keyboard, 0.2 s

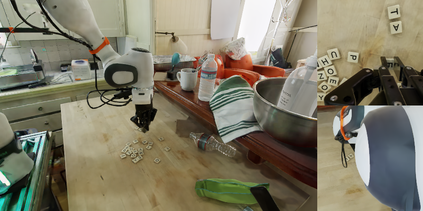R -58 437 605, 1 100 2, 71 -3 71, 17. Camera 478, 0 46 89, 100 -1 0

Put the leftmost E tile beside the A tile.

> d3 f3 w7 q2 x17
